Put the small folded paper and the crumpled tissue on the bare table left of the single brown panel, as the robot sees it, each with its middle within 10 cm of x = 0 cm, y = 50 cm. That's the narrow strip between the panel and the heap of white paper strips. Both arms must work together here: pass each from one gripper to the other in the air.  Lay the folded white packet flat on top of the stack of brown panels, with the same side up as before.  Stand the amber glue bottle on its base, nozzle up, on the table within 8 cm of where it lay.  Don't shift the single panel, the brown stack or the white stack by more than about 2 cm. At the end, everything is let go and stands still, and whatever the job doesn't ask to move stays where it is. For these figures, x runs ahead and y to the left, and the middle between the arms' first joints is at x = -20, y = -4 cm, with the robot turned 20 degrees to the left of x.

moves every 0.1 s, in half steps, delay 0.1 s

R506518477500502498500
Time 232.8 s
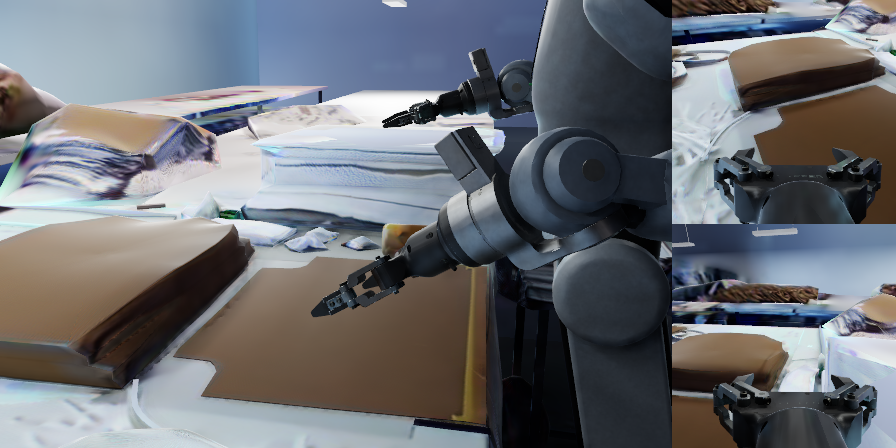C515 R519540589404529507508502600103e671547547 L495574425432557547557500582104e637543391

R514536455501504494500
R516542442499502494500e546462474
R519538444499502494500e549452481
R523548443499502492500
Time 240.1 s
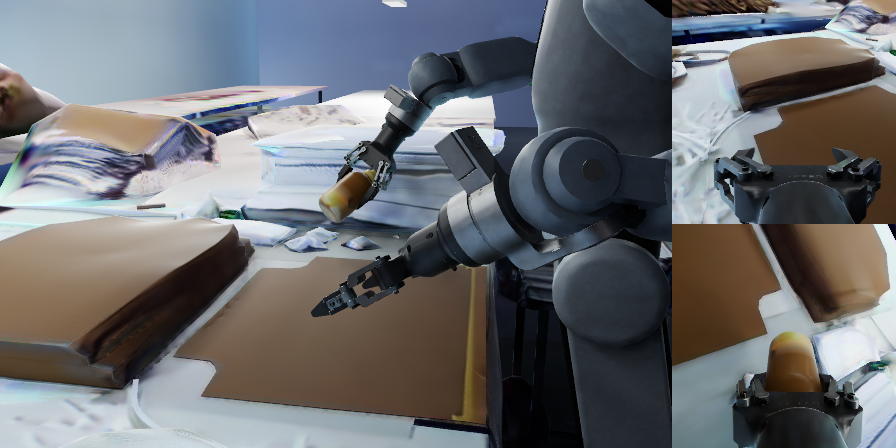C515 R503578580443582502431451553067e629503610 L495574425432557547557500582104e637543391

R494494503521470490490
R494494501521470490490
R498494502523472490490
R502496498523470492490
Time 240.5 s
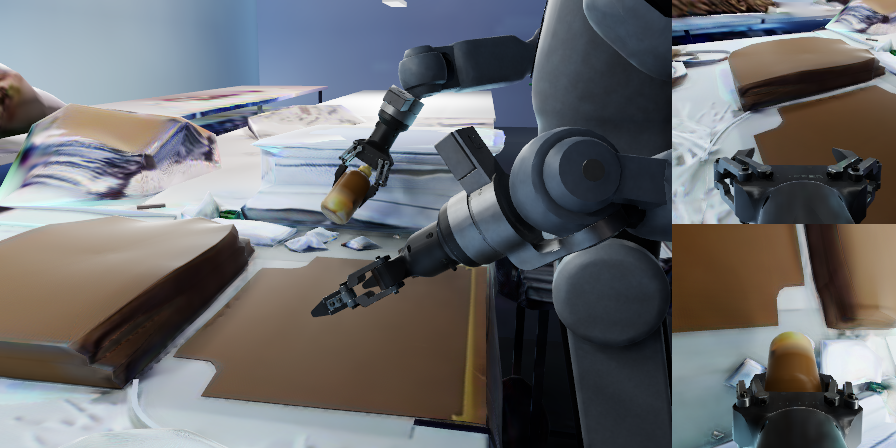C515 R503578580450586504417451528067e624504611 L495574425432557547557500582104e637543391

R507498495523470492490
R514500489523472492490
R519502482523470492490
R525504481523470492490
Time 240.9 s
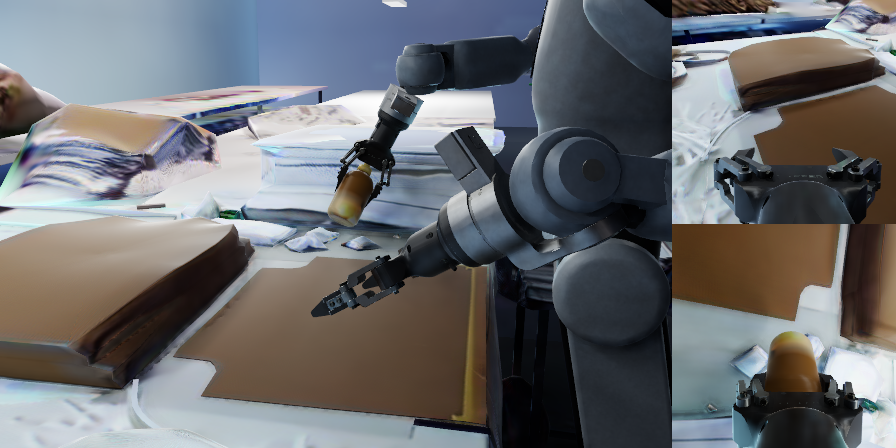C515 R507579579455589509411454500067e622504611 L495574425432557547557500582104e637543391

R531506478523470492490
R534508476525470492490
R538508475525470494490e504506497
R538508473523470494490
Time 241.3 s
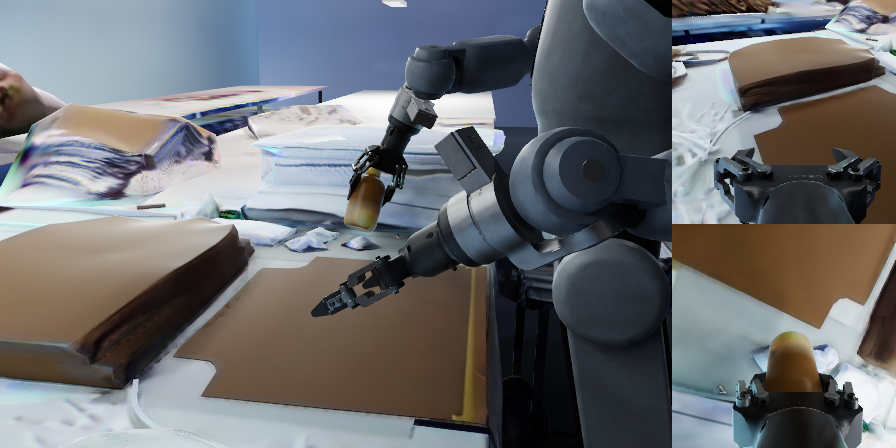C515 R514581576457589516411462473067e621504611 L495574425432557547557500582104e637543391

R542512472523470492490
R542512474525470492490
R542514472523470492490
R540516471521470492490
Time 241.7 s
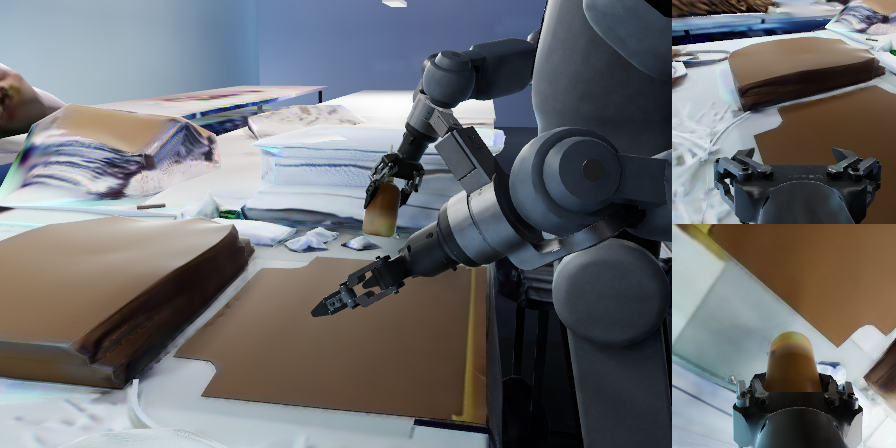C515 R522584572458588523418474449067e621505611 L495574425432557547557500582104e637543391

R536518475521474492490
R535520478519476493490
R522512484511486494490
R518512489509490494490
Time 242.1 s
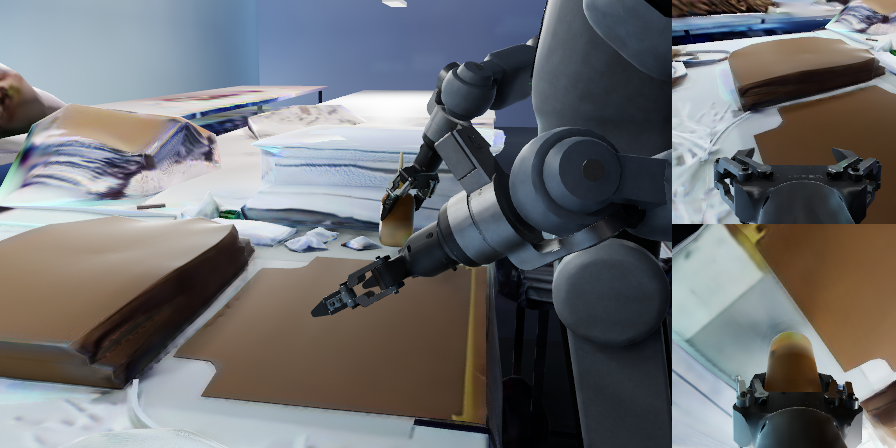C515 R529588568459587528426487434067e620507610 L495574425432557547557500582104e637543391

R512512490511486496490
R518516489509486494490
R511510492506492497490
R507508495504496499490
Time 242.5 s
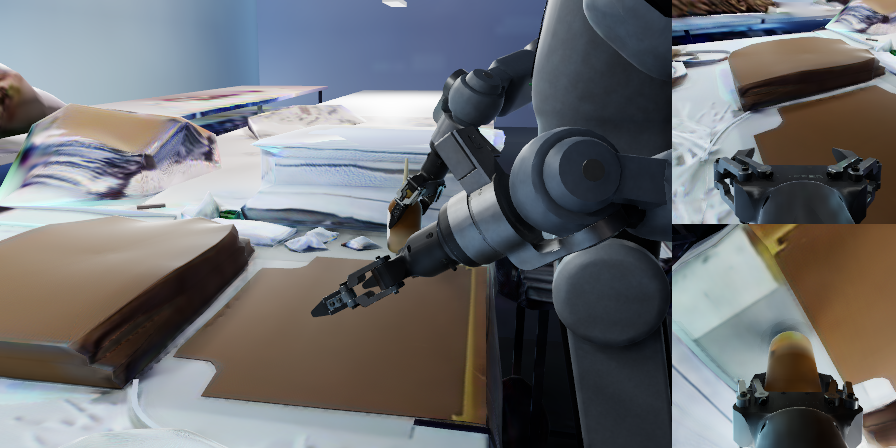C515 R531590567459586531431493428067e619509610 L495574425432557547557500582104e637543391

R507510495506494499490e488498502
R509512494506494497490e486496502
R505508495506494497490
R504508497506494497490
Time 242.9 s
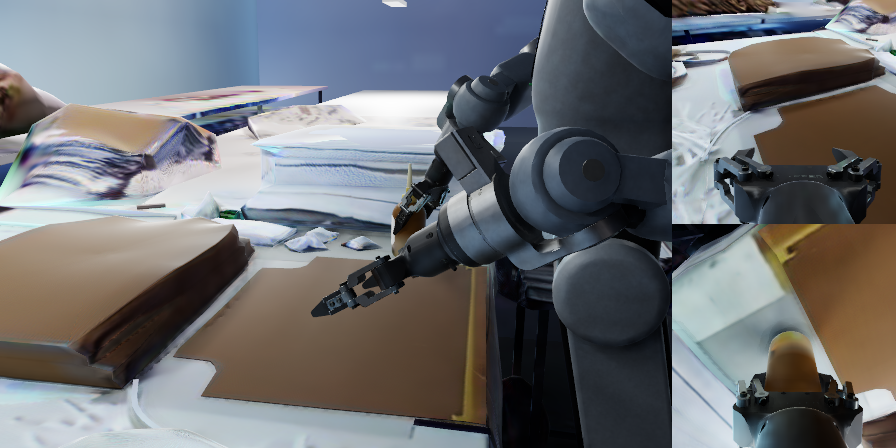C515 R533592566459585533434497425067e617509610 L495574425432557547557500582104e637543391

R506508497504494497490
R504506499502498500530
R506506499500500498530
R506506499500500498526
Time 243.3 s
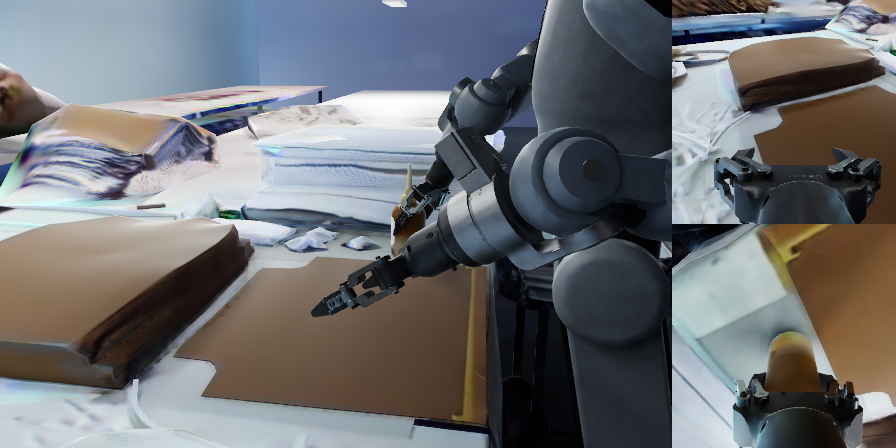C515 R533593565459585533436499423086e617510610 L495574425432557547557500582104e637543391

R500502502500500500510
hold
hold
hold
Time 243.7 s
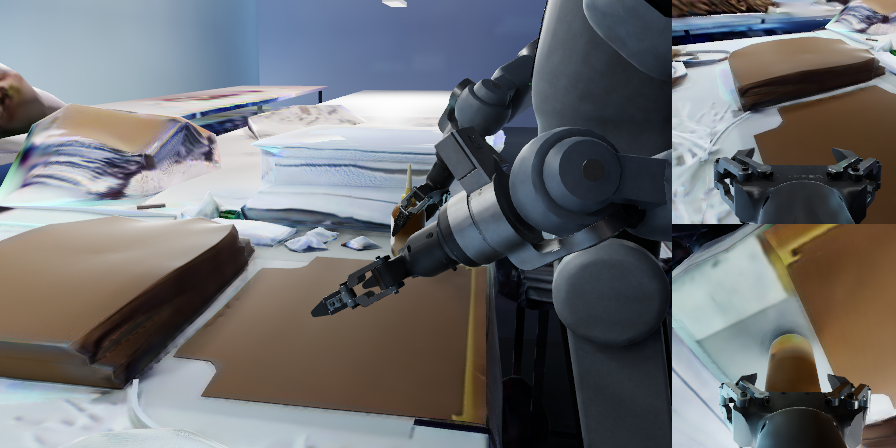C515 R533593565458585533436498423095e617509610 L495574425432557547557500582104e637543391

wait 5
R524476484495504493500
R545454466487506486500
R522428478486510490500
R504420501489516494500
R480416524491522497500
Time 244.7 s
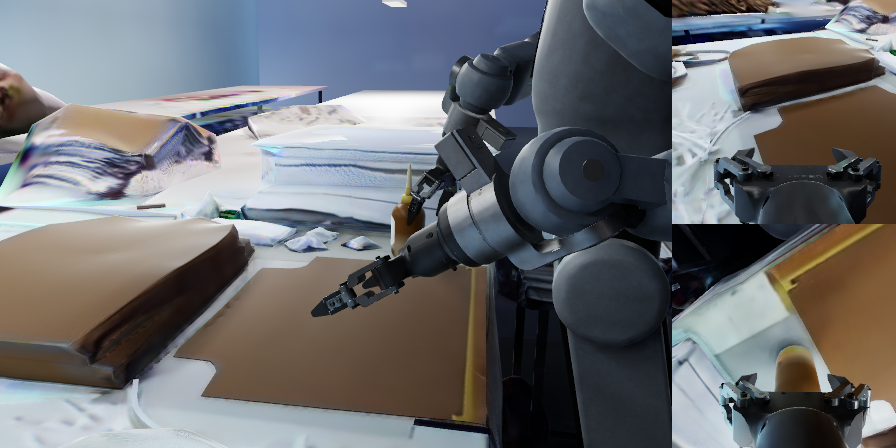C515 R541582561471592527429498429095e616503611 L495574425432557547557500582104e637543391

R468418536492526499500
R450432549494530501495
R442446551494532501495
R435470544494534501493
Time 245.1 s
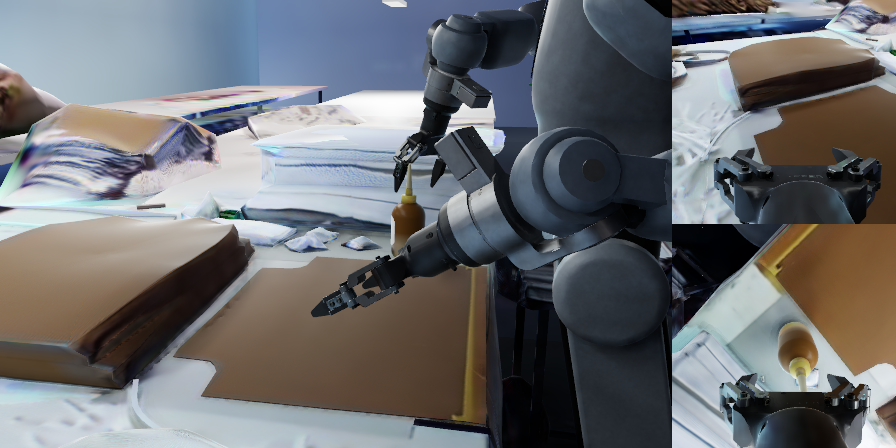C515 R534570568479594525416496446092e611492613 L495574425432557547557500582104e637543391

R431488536492536501495
R434510528492536499495
R432520526492536499500
R458516515494522499500e459480495
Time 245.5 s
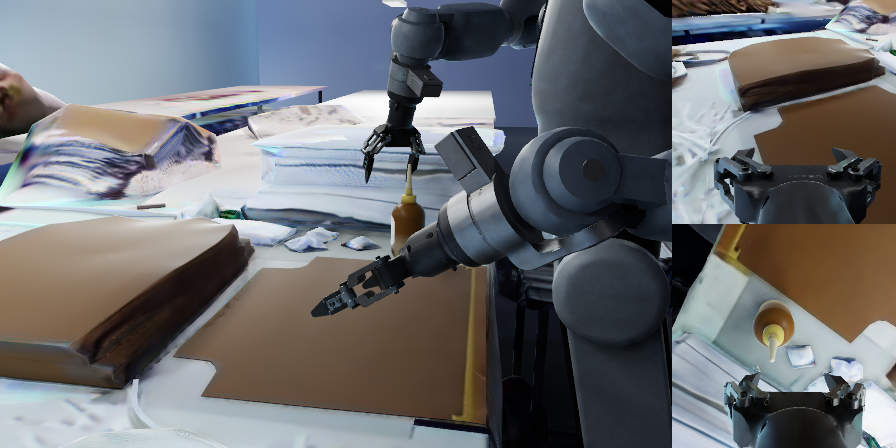C515 R521571574486596524405494470087e601488612 L495574425432557547557500582104e637543391

R456516518494522499500e458474493
R443516522494530499500
R454512516496520499500
R456516516496522499494
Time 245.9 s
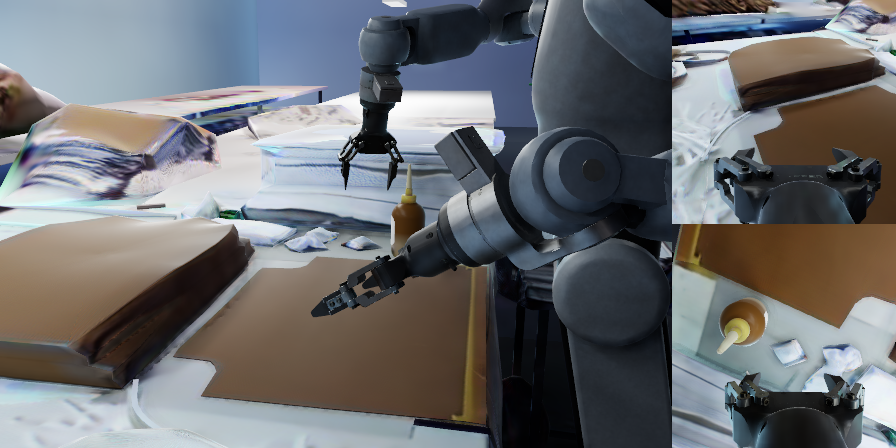C515 R513574577491597522401494486086e592486611 L495574425432557547557500582104e637543391

R444520516491530497494e447490485
R456514514494520499495e459480489
R454510524498522500500
R443520520494532499500
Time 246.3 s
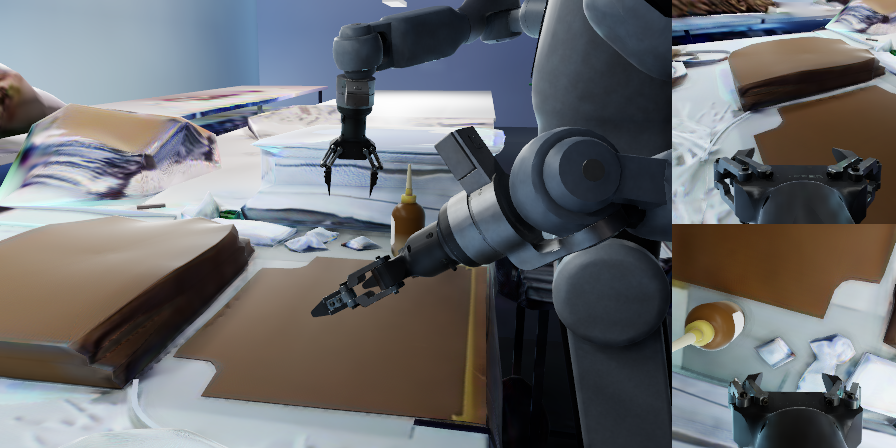C515 R504578580495598518400495504081e584486609 L495574425432557547557500582104e637543391

R456516514496522499500
R462514515496520499495e465488486
R457514512494522499495e460486483
R454512518496522501500
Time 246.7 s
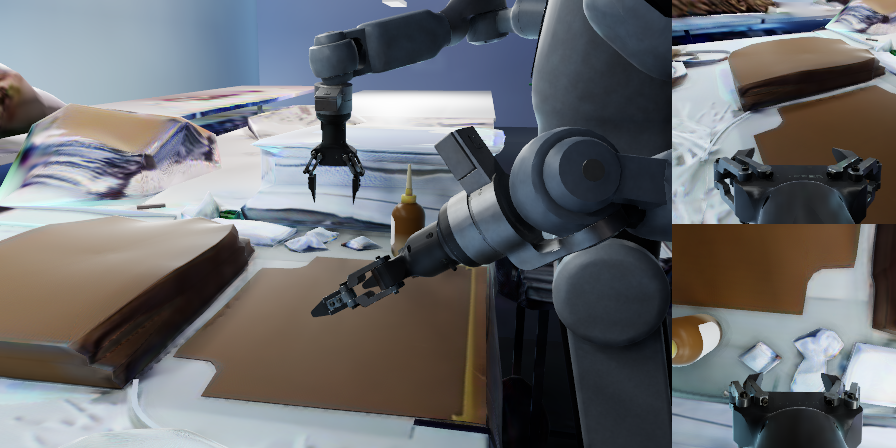C515 R495582582500599514402497521077e577486606 L495574425432557547557500582104e637543391

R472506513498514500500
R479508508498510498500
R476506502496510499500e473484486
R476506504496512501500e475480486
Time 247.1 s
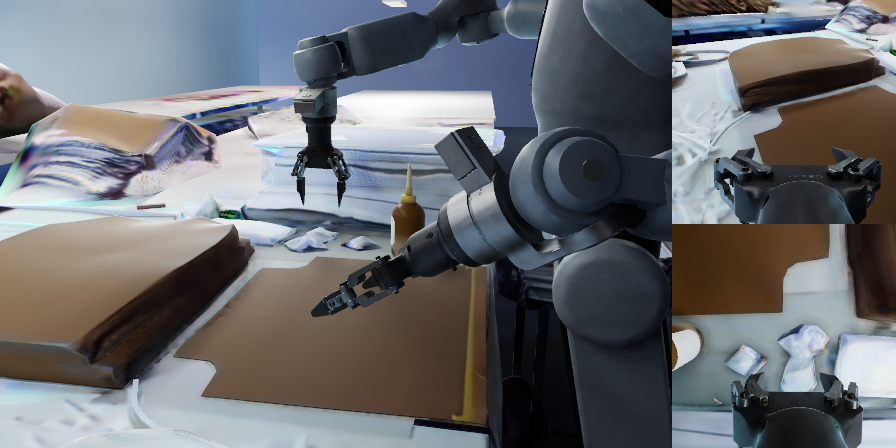C515 R490584583502599510405498531076e571486603 L495574425432557547557500582104e637543391

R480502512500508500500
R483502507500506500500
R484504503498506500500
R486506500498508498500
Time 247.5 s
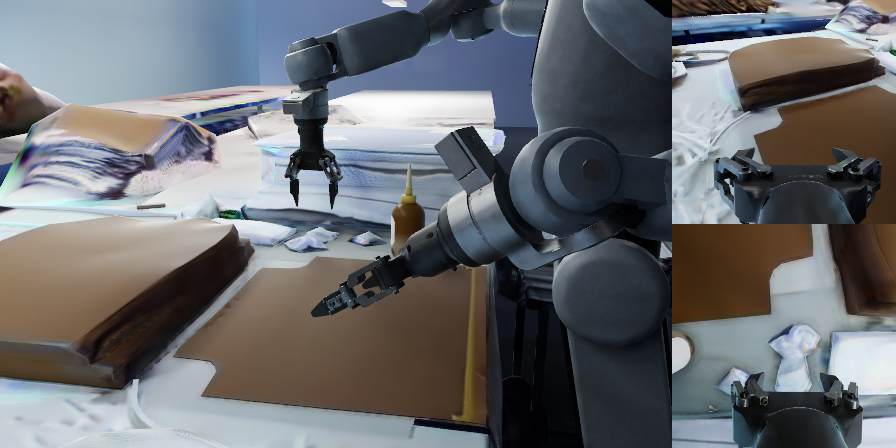C515 R487585585502600509407498536076e568484601 L495574425432557547557500582104e637543391

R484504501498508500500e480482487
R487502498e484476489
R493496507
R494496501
